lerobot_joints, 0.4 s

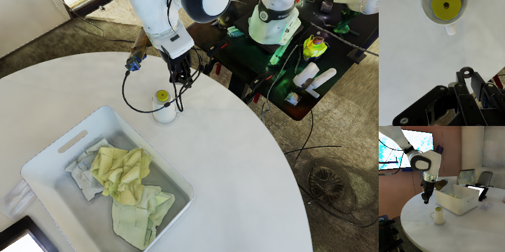R joints -45 7 43 -139 13 134 -138, 446 30 172, -15 25 -96, -82 -57 -2, 17. Camera 745 374 773, -30 -34 -89, -75 67 0
{"j1.pos": -44.9, "j2.pos": 7.0, "j3.pos": 42.8, "j4.pos": -138.8, "j5.pos": 13.3, "j6.pos": 134.1, "j7.pos": -137.6, "grip.pos": 20}

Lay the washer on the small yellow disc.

{"j1.pos": -40.9, "j2.pos": 16.0, "j3.pos": 35.1, "j4.pos": -128.0, "j5.pos": 7.6, "j6.pos": 130.3, "j7.pos": -132.2, "grip.pos": 1}
